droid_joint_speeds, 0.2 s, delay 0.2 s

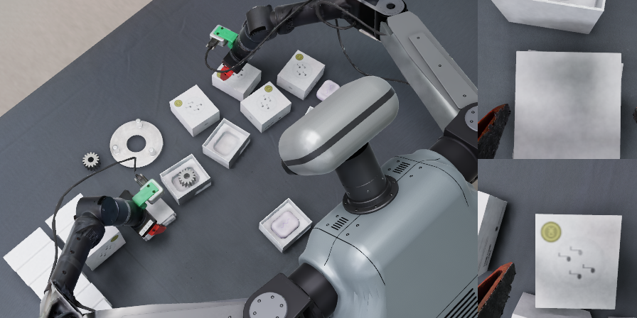R joints 29 153 -97 -25 -68 45, 593 -182 91, 32 9 -94, 25 -97 0, 91. L joints -20 130 -80 0 56 42, 428 236 42, 0 -43 -90, -100 -4 2, 91. Camera -81 399 1390, 32 -28 -90, -66 -75 0

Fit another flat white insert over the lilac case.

[0.00, 0.00, 0.00, 0.00, 0.00, 0.00, 0.00, 0.00, 0.00, 0.01, 0.01, 0.00, 0.00, 0.00]
